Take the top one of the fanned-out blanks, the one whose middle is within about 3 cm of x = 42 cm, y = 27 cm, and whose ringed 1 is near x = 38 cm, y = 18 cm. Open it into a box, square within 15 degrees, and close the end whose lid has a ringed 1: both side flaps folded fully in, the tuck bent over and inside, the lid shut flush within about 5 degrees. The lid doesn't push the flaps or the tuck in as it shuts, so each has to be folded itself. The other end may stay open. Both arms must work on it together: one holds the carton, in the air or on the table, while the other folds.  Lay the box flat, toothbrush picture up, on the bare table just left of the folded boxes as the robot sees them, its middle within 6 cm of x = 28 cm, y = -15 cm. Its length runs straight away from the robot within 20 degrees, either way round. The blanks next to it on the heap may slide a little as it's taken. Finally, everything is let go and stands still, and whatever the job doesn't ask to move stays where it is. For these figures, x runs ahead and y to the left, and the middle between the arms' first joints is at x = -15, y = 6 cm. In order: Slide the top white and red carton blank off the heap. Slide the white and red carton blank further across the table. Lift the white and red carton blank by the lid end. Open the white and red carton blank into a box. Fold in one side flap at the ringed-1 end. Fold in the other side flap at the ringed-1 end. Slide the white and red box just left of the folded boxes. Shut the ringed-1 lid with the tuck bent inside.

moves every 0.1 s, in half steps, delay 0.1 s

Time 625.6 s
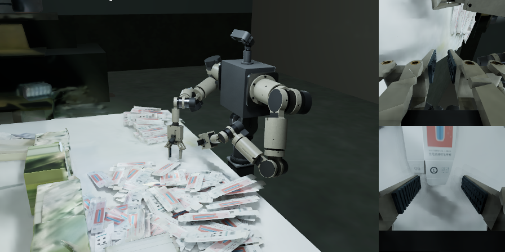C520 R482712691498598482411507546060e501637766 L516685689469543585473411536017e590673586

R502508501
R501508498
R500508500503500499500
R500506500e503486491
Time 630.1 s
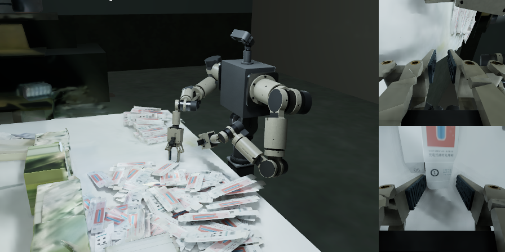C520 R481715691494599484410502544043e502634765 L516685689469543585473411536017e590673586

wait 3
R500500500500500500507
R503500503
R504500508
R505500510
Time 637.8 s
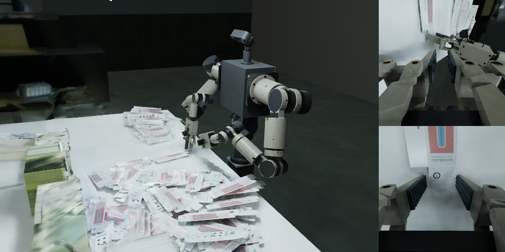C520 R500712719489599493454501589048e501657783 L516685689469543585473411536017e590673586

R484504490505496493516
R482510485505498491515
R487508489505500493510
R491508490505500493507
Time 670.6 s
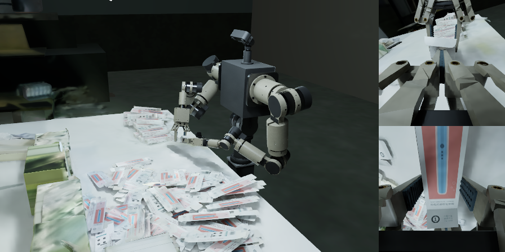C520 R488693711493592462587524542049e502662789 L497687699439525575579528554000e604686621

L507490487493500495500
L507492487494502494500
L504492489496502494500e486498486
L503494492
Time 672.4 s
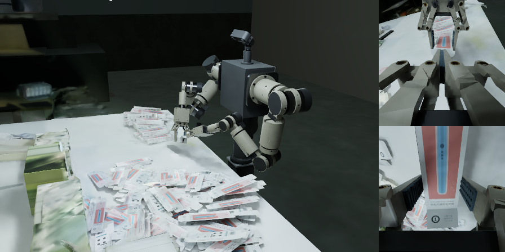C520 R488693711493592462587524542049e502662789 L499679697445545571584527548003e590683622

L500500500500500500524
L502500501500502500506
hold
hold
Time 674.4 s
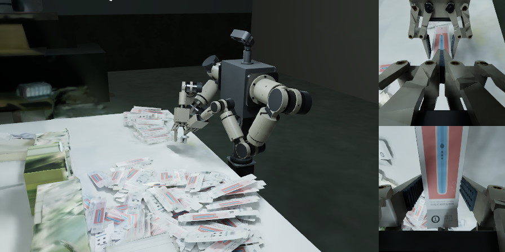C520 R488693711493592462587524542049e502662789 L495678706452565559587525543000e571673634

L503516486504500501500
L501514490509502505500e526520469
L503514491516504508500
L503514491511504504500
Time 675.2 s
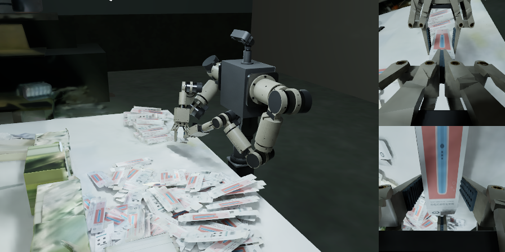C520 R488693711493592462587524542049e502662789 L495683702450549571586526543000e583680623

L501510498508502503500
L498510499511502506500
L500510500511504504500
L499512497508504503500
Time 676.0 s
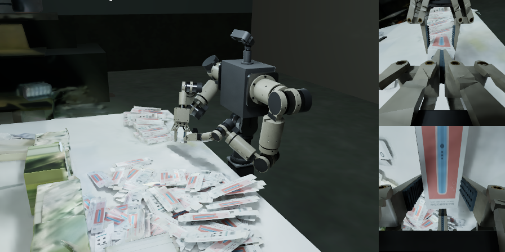C520 R488693711493592462587524542049e502662789 L495686702450537579587525543000e590683619

L499506502506500502500e508502501
L499506502504502501500
L498506499504502501500
L498504499504502501500
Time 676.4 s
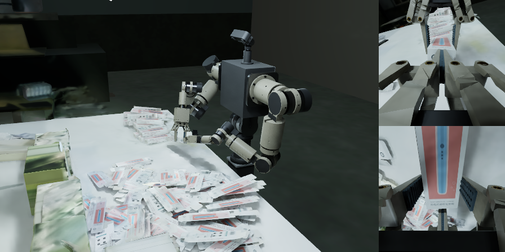C520 R488693711493592462587524542049e502662789 L494687702451532581587525543000e591683618

L497502501504502501500
L499502504
L499504502503500503500
L499502504
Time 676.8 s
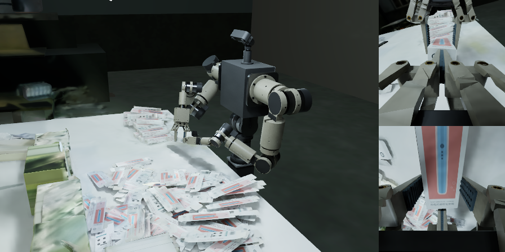C520 R488693711493592462587524542049e502662789 L494688703451530582587525543000e591683617

L499504504502500501500
L497504503504502501500
L499504502
L499502502502500501500
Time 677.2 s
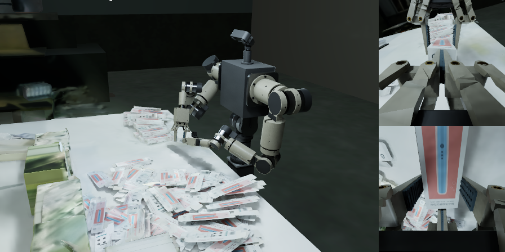C520 R488693711493592462587524542049e502662789 L494688703451527583587525543000e592683616

hold
R503498497
R503498497
R501498496
R501498496
R503498497
R503498497
R503498497
R503498497
R503498497
R503498497
R501498496
hold
R503500497 L505500491502502501514
R503500497 L510498483506502502507
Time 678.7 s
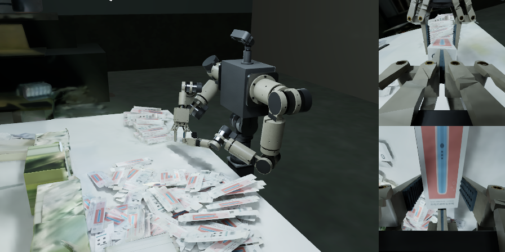C520 R488693711493592462587524542049e502661789 L494688703451525584587525543001e592683615

R499500504502488501490 L512496479502500501517
R496502511504478499490 L513496477500500500510
R493504513504478499490e472484513 L512494479500500500508
R493504513506474500490e471480511 L514496478500500500516
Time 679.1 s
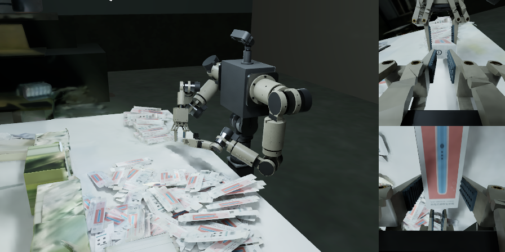C520 R488694712499593463581522554049e499659790 L496687698451524584587526543017e595683610

R490506516508468501490 L514494478501500498515
R492504510504482499490 L507498487500500500510
R494502511504482499490 L502498494500500500514
R495504515506468500490 L505498493500500500513
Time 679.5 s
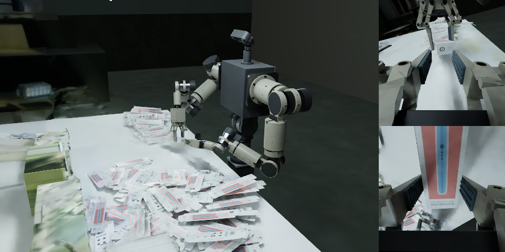C520 R487695715506595468569519570049e494655791 L498686695451524584587525543036e596683607

R492506516508466501490 L501500498500500500518e499496485
R491508518508466501490 L499502504500500500511e495496490
R489508519508466503490 L499502502501500498507
R488508521508466503490e498488487
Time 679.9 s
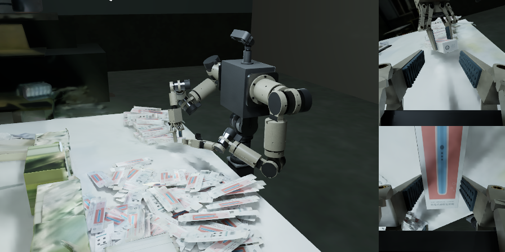C520 R486696718512596475550516585049e491652790 L498686695451524584587525543053e596683606

R488508521508466503490e501492485
R491508520508468503490
R493506514504482501490
R493506514504484501490
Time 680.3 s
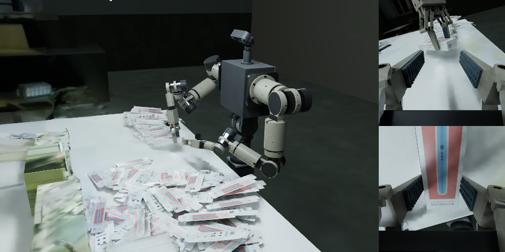C520 R483698723515598484527511596049e490649789 L498686695451524584587525543053e596683606

R490508522505474504490
R490508517503478503490
R490508517503480503490e506506494
R490510522505476504490e508508494 Le498496487
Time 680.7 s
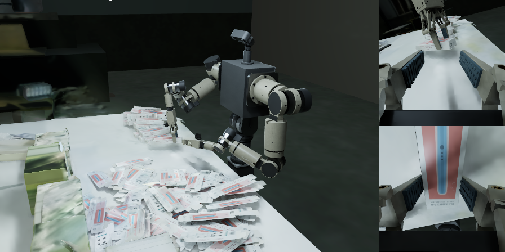C520 R481699727515598489511509599049e489648789 L498686695451524584587525543053e596683606

R493510519503478503490 Le496496486
R491510518503480503490
R491514518505480504490
R491514518503482503490
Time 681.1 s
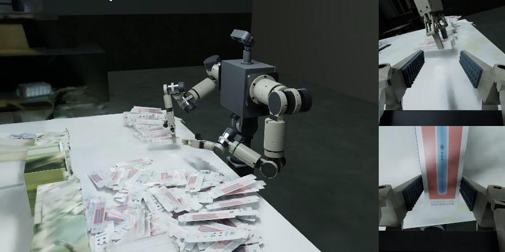C520 R479702732513599496492506600049e490649789 L498686695452524584587524543053e596682604

R495510515501486503490
R497510509501490503490e512512496
R497514508502490501490e513514492
R501514504502492501490
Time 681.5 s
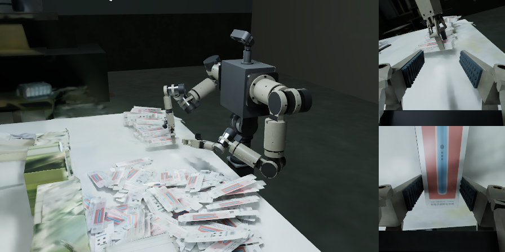C520 R478704734512599498483504599049e490650790 L498686695452524584587525543053e595682604

R498512506501494503490
R498512506500492500490
R498510506500494500490 Le498496489
R498510506502496501490 Le498496489
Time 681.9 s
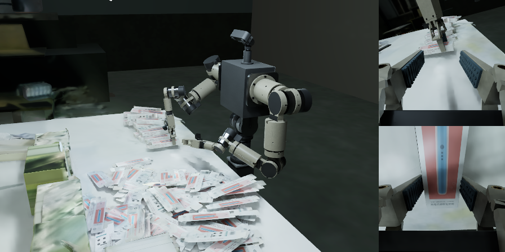C520 R478707735512599499478504597049e491651790 L498686695451524584587525543053e595682604

R499510504502494501490
R499508504e510510495
R499506504500496500490e510512495
R501506503
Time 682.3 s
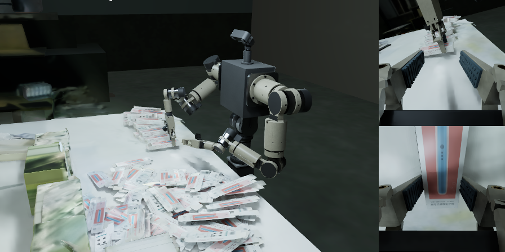C520 R477708736511599500475503597049e492652790 L498686695452524584587524543053e595682603

R499506502501496503490
R499506502
R499504502
R499504502
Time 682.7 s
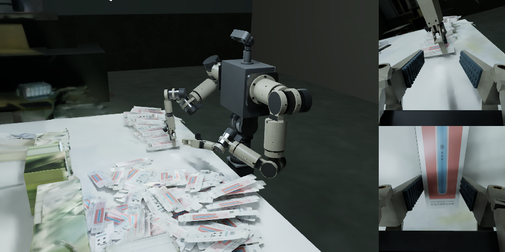C520 R477710736510599501473502596049e493653790 L498686695452524584587525543053e595682603

R499504502
R500506500
R500506500
R499504502
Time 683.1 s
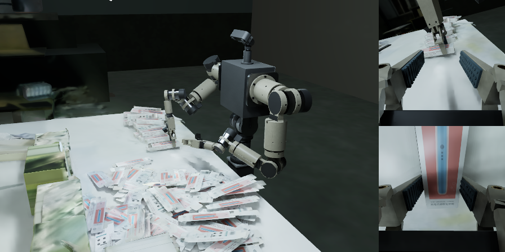C520 R477710736510599501473502596049e493653790 L498686695452524584587525543053e595682603

R499506502
R500506500
R500504500
R500504500
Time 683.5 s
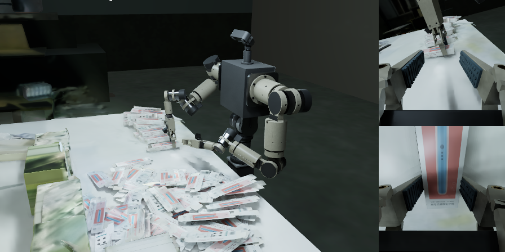C520 R477711736510599501473502596049e493654790 L498686695452524584587525543053e595682603

R500504500
Re508506494
Re508506494
hold
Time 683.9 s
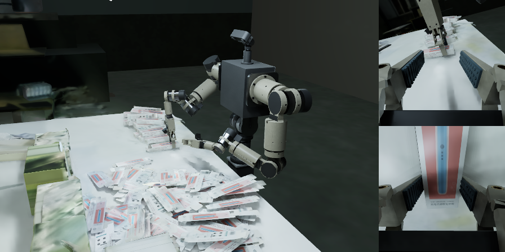C520 R477712736510599501473502596049e494654790 L498686695452524584587525543053e595682603

hold
hold
hold
hold
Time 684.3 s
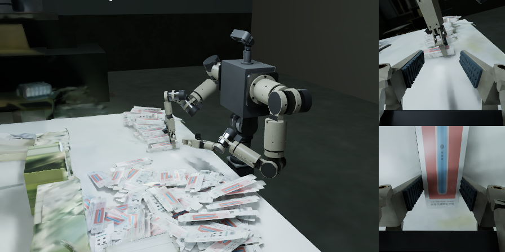C520 R477712736510599501473502596049e494655790 L498686695452524584587525543053e595682603

hold
R500500500500498500514
R500500500500498500514
R500500500500500500511
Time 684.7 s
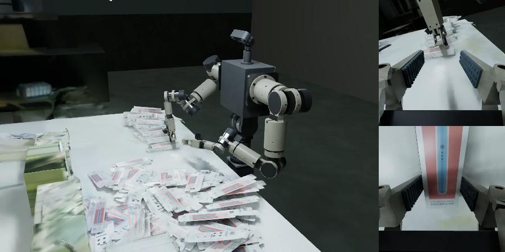C520 R477712736510599501472502596054e494655790 L498686695452524584587525543053e595682603

hold
hold
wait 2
R500494500500500500505
R500488500500500500505
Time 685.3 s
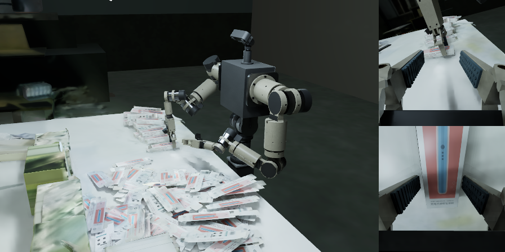C520 R477712737510599501472502596062e494654789 L498686695452524584587525543053e595682603

R500480500500500500505
R500474500
R500472500
R500476500
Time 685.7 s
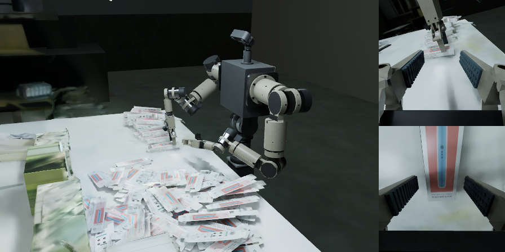C520 R477707737510599501472502596066e493653789 L498686695452524584587525543053e595682603

R499478497
R499474497
R500472500
R500478500
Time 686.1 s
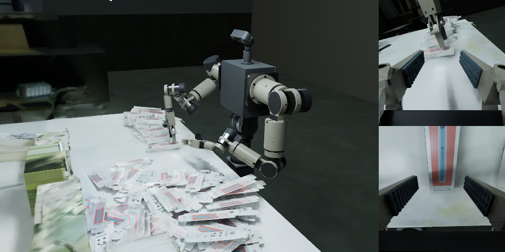C520 R477702737510599501472502596066e492651788 L498686695452524584587525543053e595682603

R501490498
hold
hold
hold
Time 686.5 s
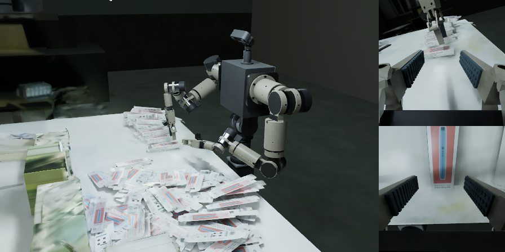C520 R477700736510599501472502596066e491649787 L498686695452524584587525543053e595682603

R490498492496498505495
R480496484495496509495
R478498486496496511495
R484498490497498508500
R487498489497498508492
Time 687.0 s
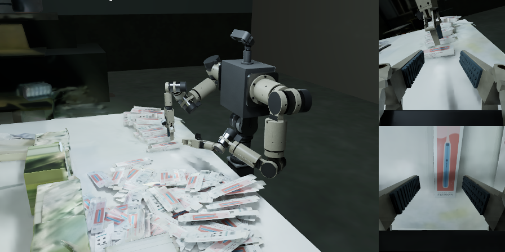C520 R473699733503600498470503595061e491649787 L498686695452524584587525543053e595682603

R480498484496496511492
R478498484496494511494
R486498491497496508500
R486498491495498507492e508508496
